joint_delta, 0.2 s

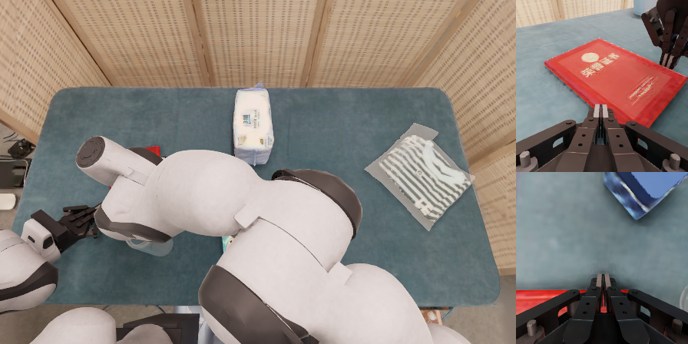R joints 41 43 13 -97 -21 131 99, 410 245 22, 2 -16 -99, -98 -19 1, 1. L joints -91 -30 143 -149 -84 138 126, 373 420 26, 72 -48 -51, -56 -83 -2, 1. Camera 157 -23 868, 36 -1 -93, 0 -100 1

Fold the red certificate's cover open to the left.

R470469530467535551479499 L499499491486475506514499
